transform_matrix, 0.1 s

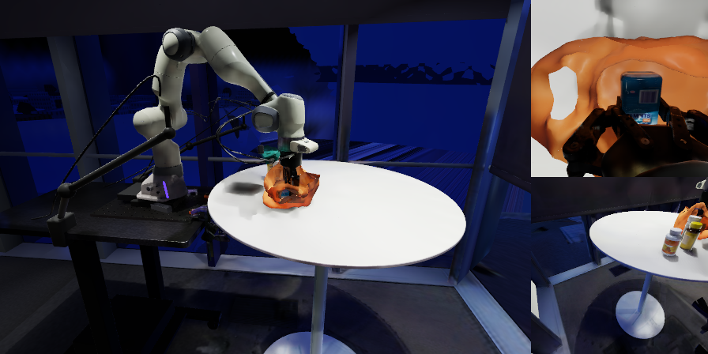R 558 -189 31, 1 0 -100, -32 95 0, 58. Camera 626 -1136 435, -15 93 -33, 99 16 -1
matrix: -0.947 -0.320 0.007 0.558 -0.320 0.947 0.001 -0.189 -0.006 -0.001 -1.000 0.031; gripper: 0.058

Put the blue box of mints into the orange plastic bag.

gripper: 0.072
